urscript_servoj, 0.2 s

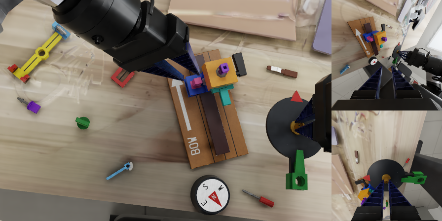R joints -56 -48 49 -127 -73 99 82, 245 -93 170, -7 4 -100, -100 -1 7, 14. L joints -42 77 -39 -105 126 68 58, 296 130 245, -13 -73 -67, 20 -68 70, 29. Camera 126 220 847, 17 -10 -98, 9 -99 12
servoj([-0.9763, -0.8311, 0.8473, -2.2086, -1.2764, 1.7317, 1.4262]) # right
rq_move(221) # right
servoj([-0.7332, 1.3363, -0.6887, -1.8300, 2.1920, 1.1802, 1.0141]) # left
rq_move(183) # left

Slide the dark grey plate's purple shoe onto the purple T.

servoj([-1.1674, -0.7067, 0.9667, -2.0853, -1.3319, 1.6965, 1.3623]) # right
rq_move(255) # right
